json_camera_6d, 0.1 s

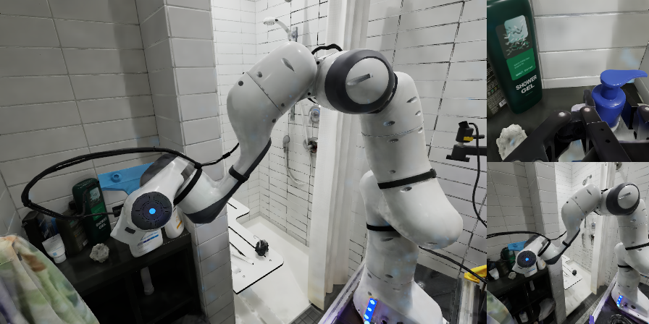R -323 128 722, -47 11 88, 85 -22 48, 31. Camera 639, -4 -94 -34
{"arm": {"position": [-0.323, 0.128, 0.722], "rotation": [-0.245, -0.969, -0.006, 0.849, -0.217, 0.482], "gripper": 0.031}}

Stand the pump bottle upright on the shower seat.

{"arm": {"position": [-0.302, 0.123, 0.684], "rotation": [-0.237, -0.972, -0.007, 0.850, -0.210, 0.483], "gripper": 0.000}}
